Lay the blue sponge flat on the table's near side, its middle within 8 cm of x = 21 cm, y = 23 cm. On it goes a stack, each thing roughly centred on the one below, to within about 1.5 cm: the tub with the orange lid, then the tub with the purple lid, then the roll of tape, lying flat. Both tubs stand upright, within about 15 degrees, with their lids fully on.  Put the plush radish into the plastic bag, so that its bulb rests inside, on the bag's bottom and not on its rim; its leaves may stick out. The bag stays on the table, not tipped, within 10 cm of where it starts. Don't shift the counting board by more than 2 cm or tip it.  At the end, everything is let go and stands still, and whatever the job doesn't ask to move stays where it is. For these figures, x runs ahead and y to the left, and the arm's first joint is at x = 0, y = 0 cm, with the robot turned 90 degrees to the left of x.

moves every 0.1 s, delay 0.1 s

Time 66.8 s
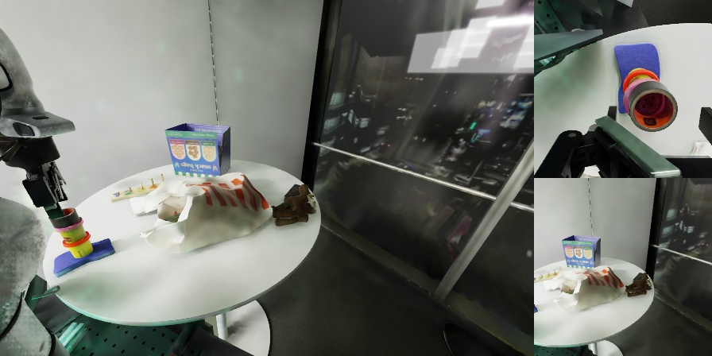C526 R382575344499600501437499578076e411461238

R507453498499499498511
R508464497
R508477497498499497500
R508485497498499497500
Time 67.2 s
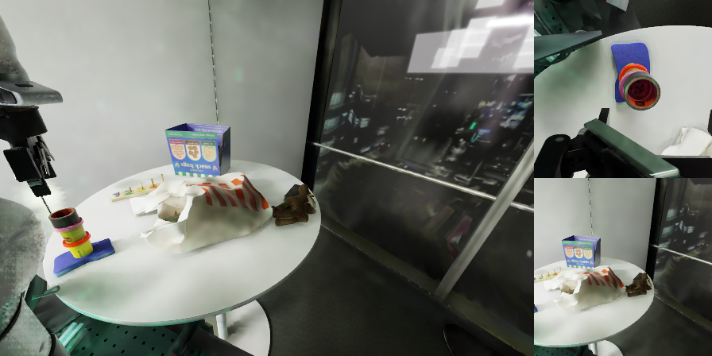C526 R381560344498600502437497578088e412465231

R508490497497500497500
R508492497497500497500
R508492498497500497500
R507492498497499497500
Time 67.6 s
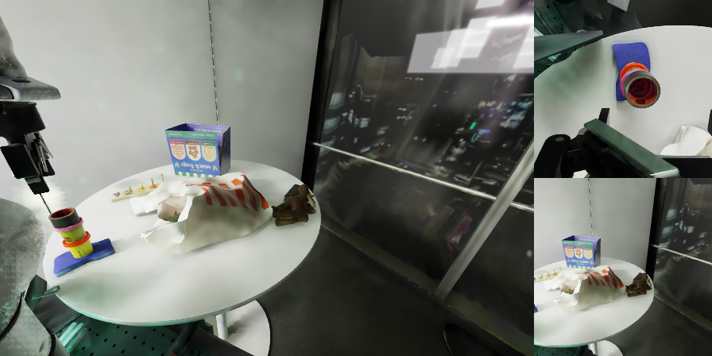C526 R381559344498600502437497578088e412466230

R505493499
R502495500
hold
hold
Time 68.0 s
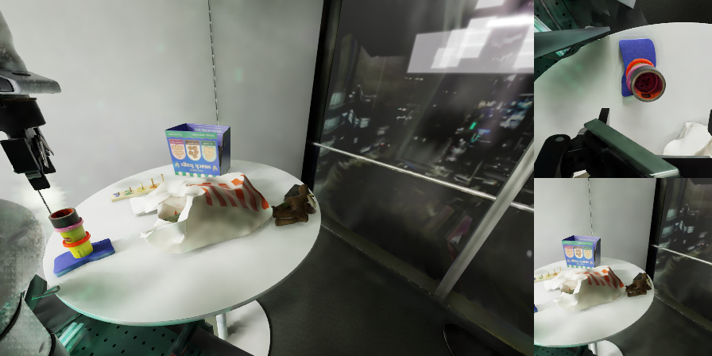C526 R383557344500600500436500577088e412466230

hold
hold
hold
hold
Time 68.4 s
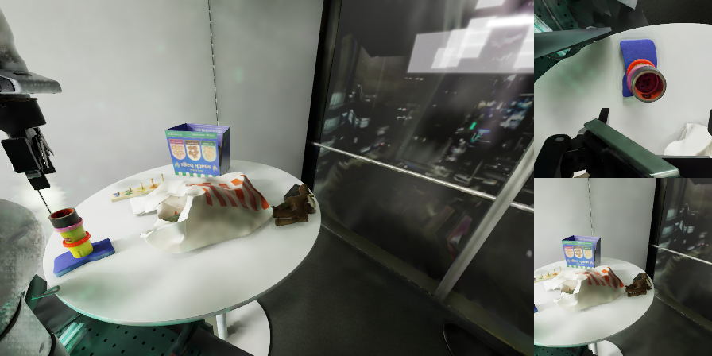C526 R383557344500600499436501577088e412465231

hold
hold
hold
hold
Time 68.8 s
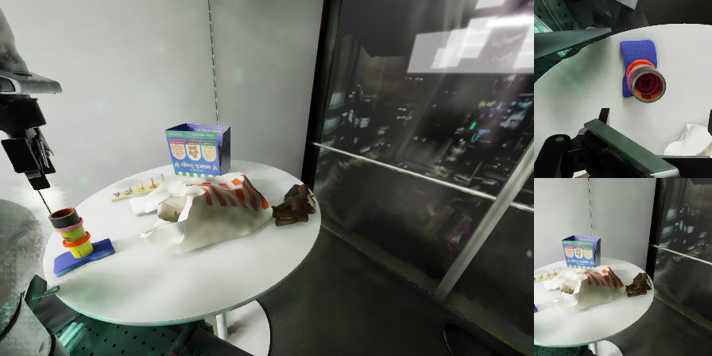C526 R383557344500600499436501577088e412465231

hold
hold
hold
hold
